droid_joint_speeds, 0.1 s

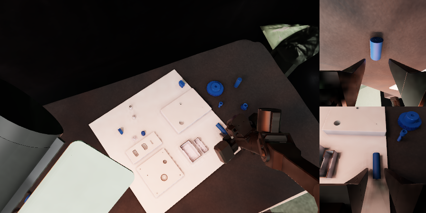R joints -22 85 29 -2 -23 -33, 304 -300 21, 60 19 -78, 30 -95 0, 30. L joints 21 122 100 -86 8 -22, 322 345 80, -24 -24 -94, 69 -72 0, 44. Camera 151 -6 778, 39 -14 -91, -36 -93 -1

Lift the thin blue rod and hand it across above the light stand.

[-0.03, -0.01, 0.01, 0.02, -0.03, -0.03, 0.93, 0.00, 0.00, 0.00, 0.00, 0.00, 0.00, 0.47]
